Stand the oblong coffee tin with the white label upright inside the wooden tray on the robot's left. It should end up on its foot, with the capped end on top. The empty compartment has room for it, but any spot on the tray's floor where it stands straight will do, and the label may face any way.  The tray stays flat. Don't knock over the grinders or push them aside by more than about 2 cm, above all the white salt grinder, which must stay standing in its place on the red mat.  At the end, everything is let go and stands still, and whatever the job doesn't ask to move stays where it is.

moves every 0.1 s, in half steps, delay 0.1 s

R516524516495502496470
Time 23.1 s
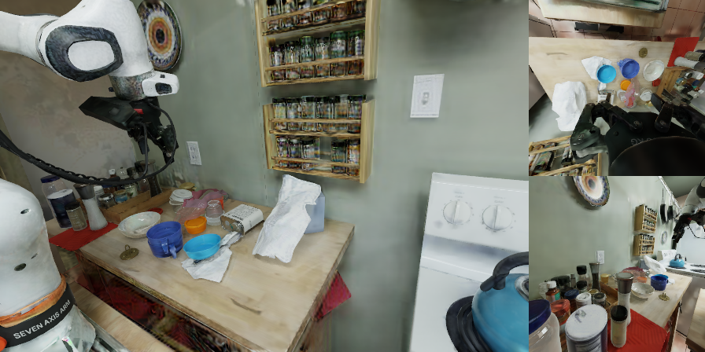C521 R426547412493595530416478550087e353480301

R531548532493502493470
R555586556486506488473
R574614575478506484482
R583634585474508481491
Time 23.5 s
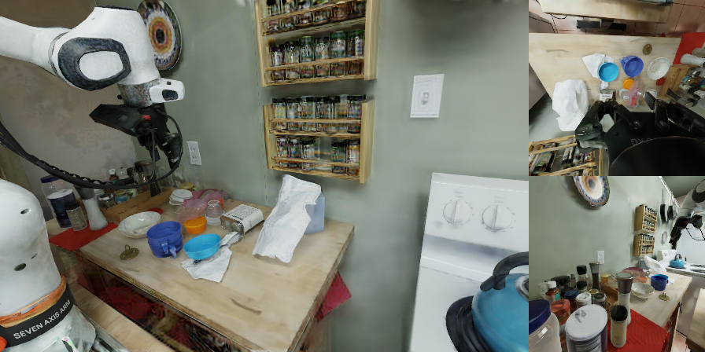C521 R430553416497596528416482552061e356476306

R588644592472508481500
R589646593472510481500
R593644596473510483500
R594644593473510483500
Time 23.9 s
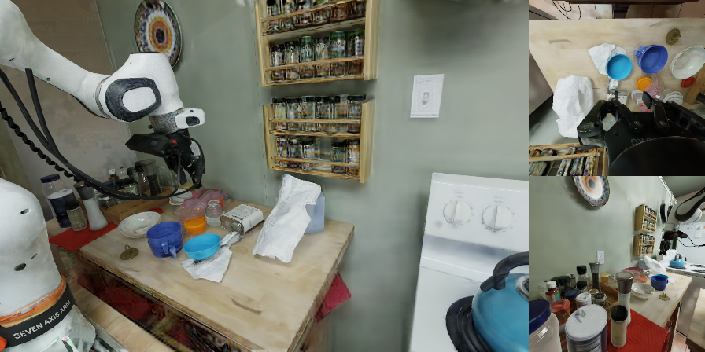C521 R440573427507598517418497556057e369465329

R597648590474510481500
R586638576480508485500
R575628567485506489500
R557598548491506494500
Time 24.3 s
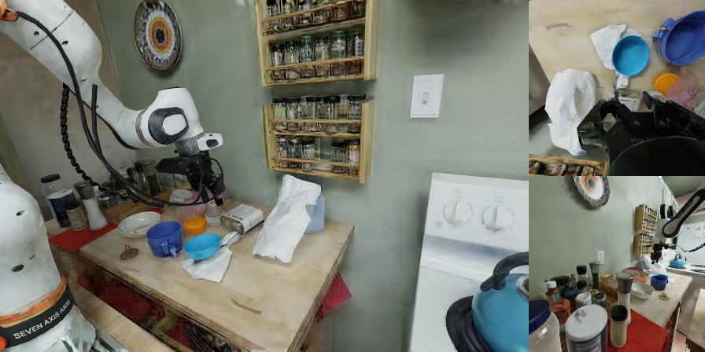C521 R452597438516599503420511559057e386463357

R544572535497504495500
R530538525
R523514518
R517498513
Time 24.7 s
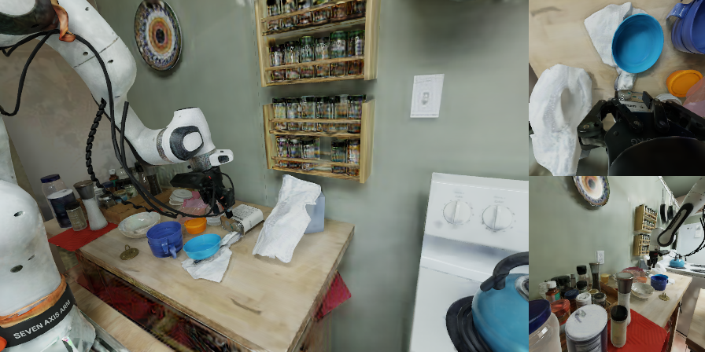C521 R455606441517599501421513559057e394466368

R513492511
R511492509
R510492507
R509494506
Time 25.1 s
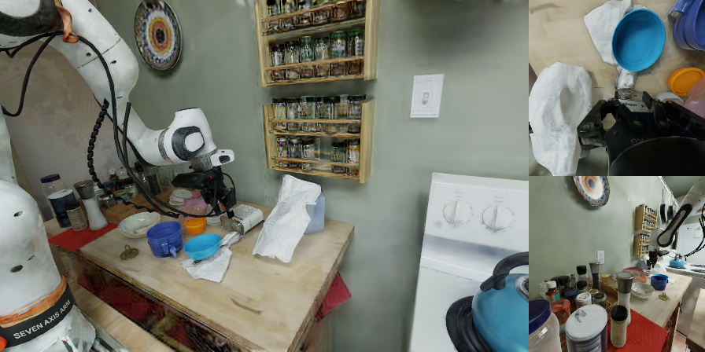C521 R456606442518598501421514560057e395466369

R505496504
hold
hold
hold
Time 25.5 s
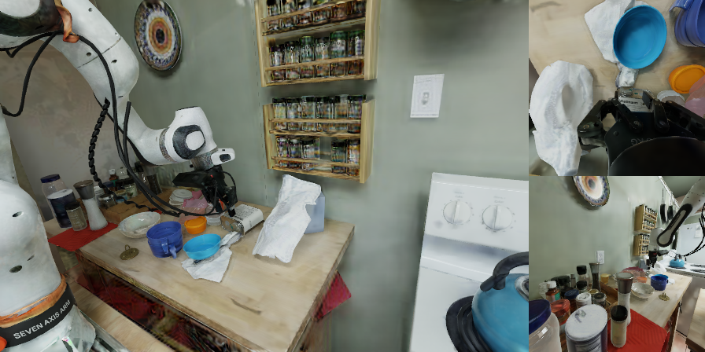C521 R457606442519598501421514560057e395466369

hold
R505530504500502500500
R513554508500506500500
R514572510498506501500
R513560508
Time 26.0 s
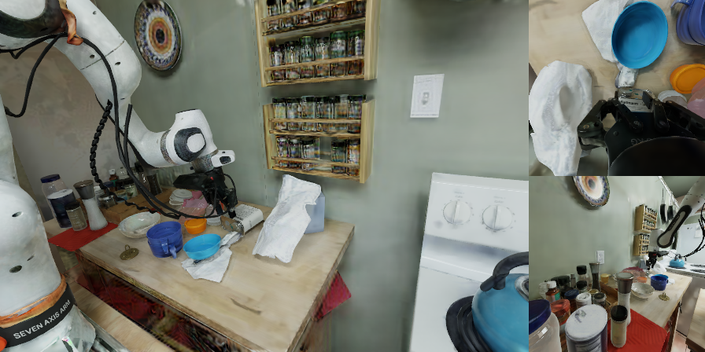C521 R457609443519598502422514561057e397467370

R517554507
R518546504
R518540502
R516536501
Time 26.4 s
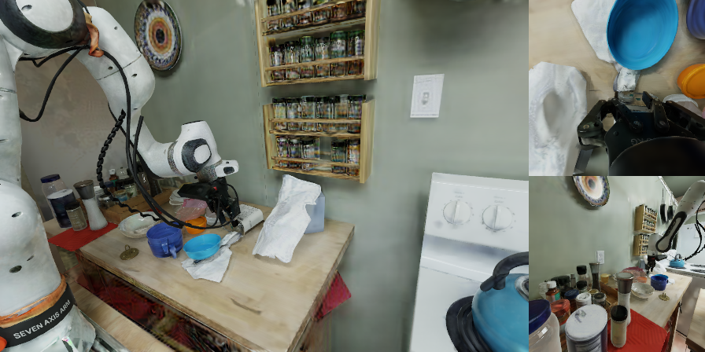C521 R459617443518598501423514562057e401471376

R513532501
R511522502
R511518502
R511518502
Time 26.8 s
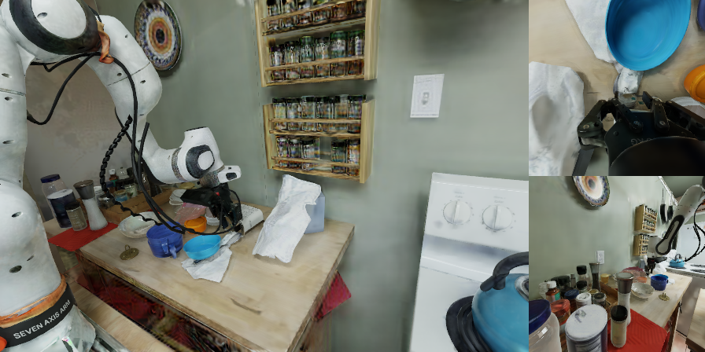C521 R460621444518598501423514562057e404473379

R511518502
R513514505
R515510507
R513506505
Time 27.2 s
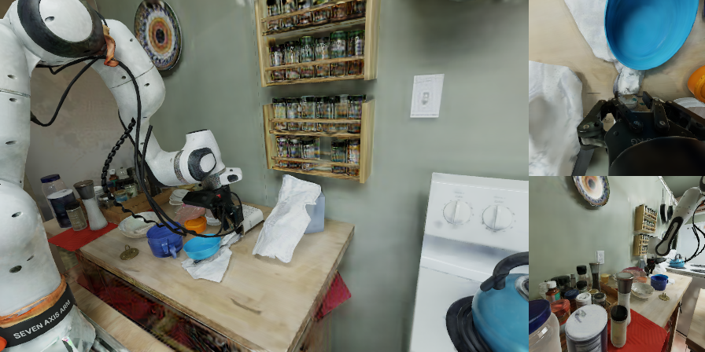C521 R460623444518598501423513562057e405474381

R510504503
R507502500
R506502498
R504502499
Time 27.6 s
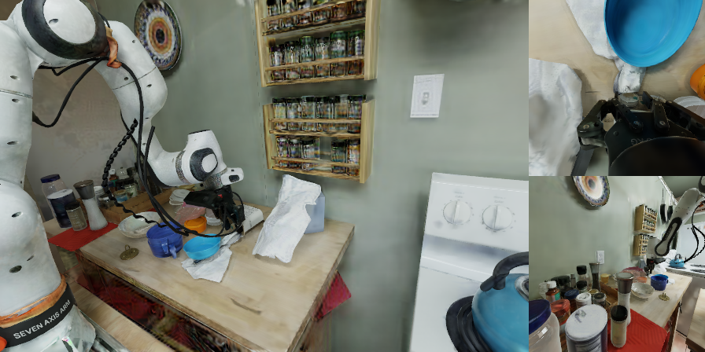C521 R461623445518598501423514562057e406475381

hold
hold
hold
hold
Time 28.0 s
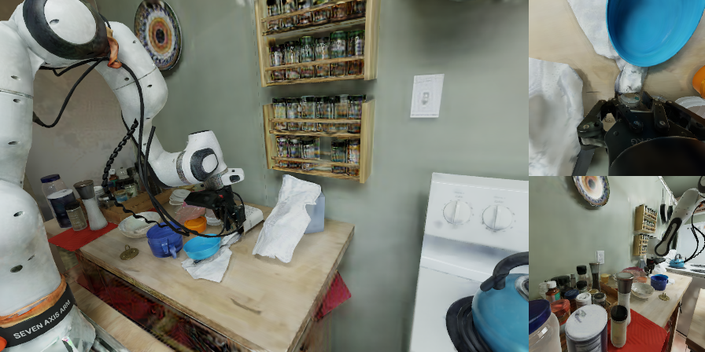C521 R462623445518598500423514562057e406475382

hold
hold
hold
R499500498500502500460
R499500498500502500460
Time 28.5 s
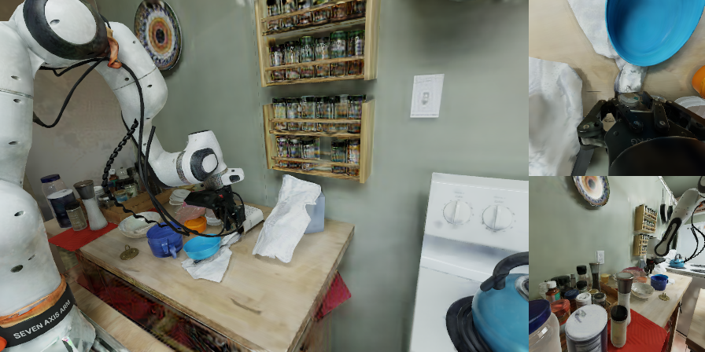C521 R462623445519598500423514562055e406475382

R499500498500500500460
R499500498500500500460
R499500498500500500460
R499500498500500500460
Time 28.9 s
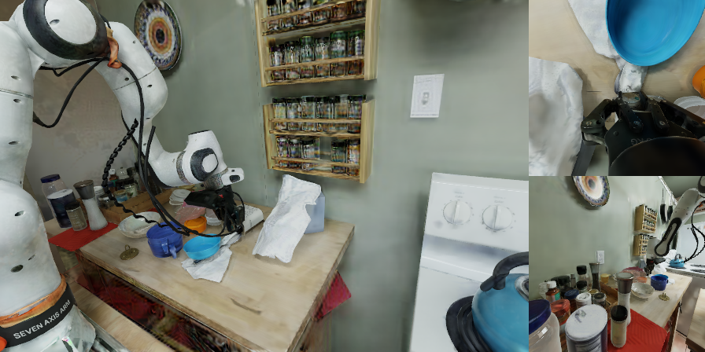C521 R462623445519598500423514562042e406475382

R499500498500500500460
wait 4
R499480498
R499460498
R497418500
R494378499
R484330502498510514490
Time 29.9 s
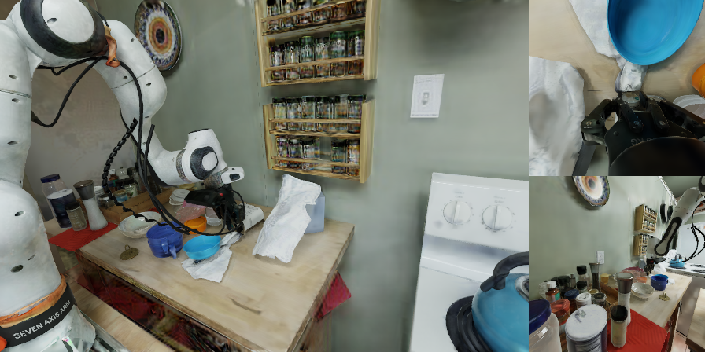C521 R462621445519598500424515563042e404474380

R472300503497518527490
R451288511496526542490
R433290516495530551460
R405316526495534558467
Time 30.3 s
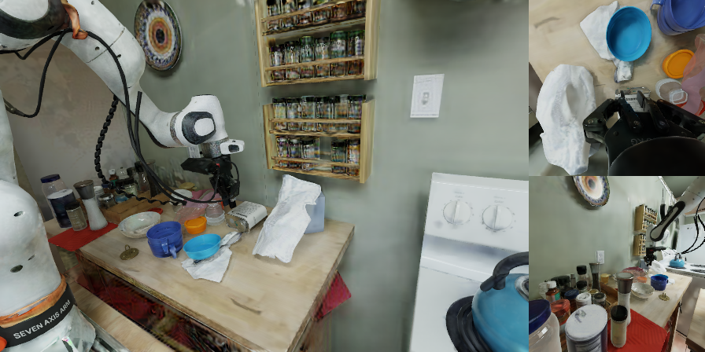C521 R459596446506600496431507572029e396467370

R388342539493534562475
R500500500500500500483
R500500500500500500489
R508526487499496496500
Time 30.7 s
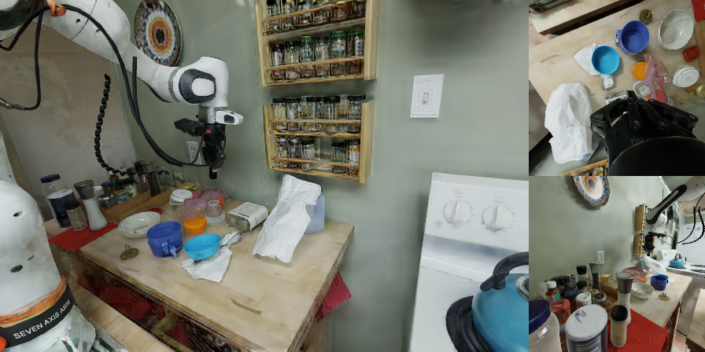C521 R449576450486599495441496580001e391465365

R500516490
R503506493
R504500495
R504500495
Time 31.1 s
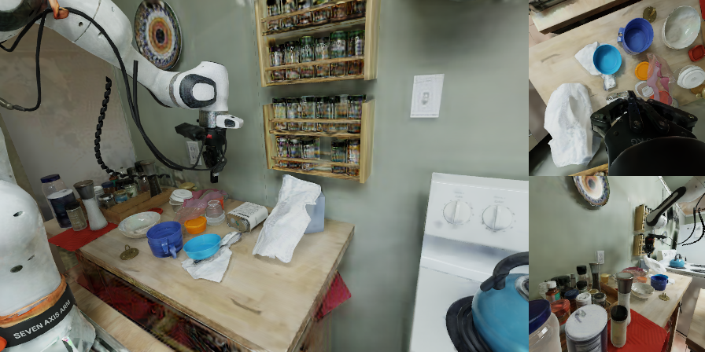C521 R450578449487599494440497580000e392465365

R516518491504492492540
R526536489507486485540
R538566480512476479540
R545586477513470473540
